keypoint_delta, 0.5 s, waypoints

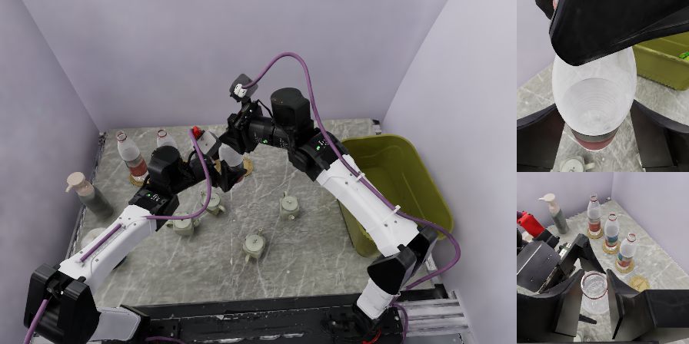R -76 539 486, -86 22 46, 47 0 88, 28. L -65 647 485, 80 8 60, 60 -2 -80, 77. Camera 955, 0 82 57, 100 0 0

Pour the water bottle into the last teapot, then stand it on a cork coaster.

R500500500502500504498500496 L502488502487495519510491485
